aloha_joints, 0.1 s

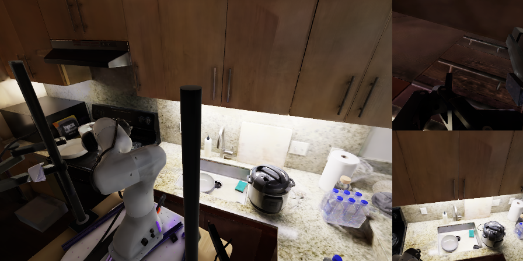R joints 69 78 -9 -89 -15 158 62, 293 459 112, 17 -22 -96, -34 90 -27, 69. Camera -332 -444 1182, 77 43 -48, 49 -87 0
[1.210, 1.359, -0.148, -1.547, -0.257, 2.759, 1.074, 0.78]

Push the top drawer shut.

done
